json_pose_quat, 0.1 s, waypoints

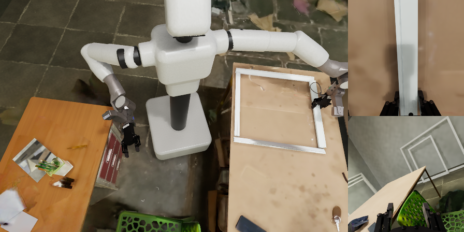R 357 -307 254, 98 3 18, 12 -86 -50, 53. L 259 769 25, 11 -2 -99, -35 -94 -2, 32. Camera 616 -180 1151, -39 9 -92, 22 98 0
{"right": {"position": [0.357, -0.307, 0.254], "rotation": [0.215, -0.621, 0.161, -0.736], "gripper": 0.053}, "left": {"position": [0.259, 0.769, 0.025], "rotation": [0.000, -0.983, 0.176, -0.056], "gripper": 0.032}}

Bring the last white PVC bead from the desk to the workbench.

{"right": {"position": [0.357, -0.307, 0.255], "rotation": [0.214, -0.621, 0.162, -0.737], "gripper": 0.054}, "left": {"position": [0.260, 0.770, 0.018], "rotation": [0.001, -0.983, 0.175, -0.057], "gripper": 0.000}}
